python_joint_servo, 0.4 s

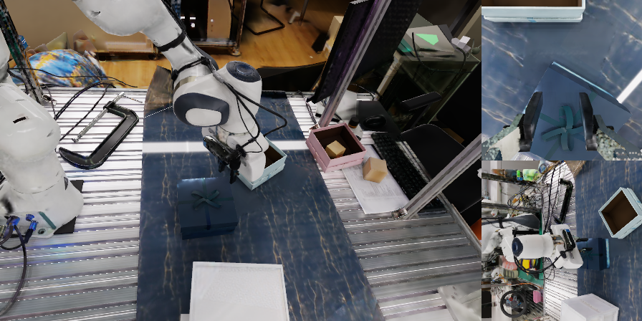R joints 46 1 -47 -145 3 147 9, 465 -10 131, 2 2 -100, 53 -85 -1, 38. Camera 317 -508 773, 22 63 -74, 97 -17 15
arm.servo_j([0.804, 0.022, -0.823, -2.531, 0.047, 2.566, 0.160])
arm.gripper.move(0.038)

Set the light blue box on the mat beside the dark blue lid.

arm.servo_j([0.781, 0.247, -0.739, -2.309, 0.246, 2.479, 0.080])
arm.gripper.move(0.030)
